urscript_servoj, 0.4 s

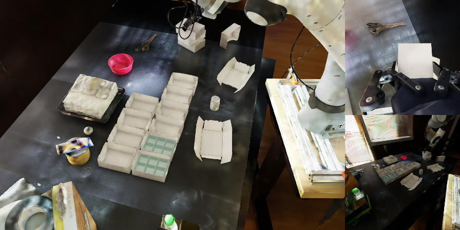R joints -4 52 -52 -103 89 145 111, 482 -558 118, 43 -28 -86, -61 -79 -4, 88. Camera 580 717 916, -1 -65 -76, -100 1 0
servoj([-0.0670, 0.9026, -0.9034, -1.8011, 1.5482, 2.5222, 1.9409])
rq_move(0)

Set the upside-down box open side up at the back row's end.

servoj([-0.0436, 0.9349, -0.9069, -1.8070, 1.5408, 2.5682, 1.9862])
rq_move(116)
